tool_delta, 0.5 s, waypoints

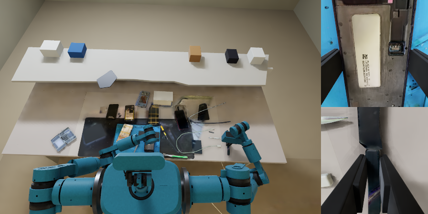R 530 1284 494, 0 100 0, 99 0 -15, 12. L -43 1278 512, 1 99 13, 100 0 -6, 70. Camera 1299, 2 85 53, 100 -3 0

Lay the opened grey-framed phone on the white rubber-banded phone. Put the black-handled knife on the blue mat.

R501500470500500500488 L505500470500501500459
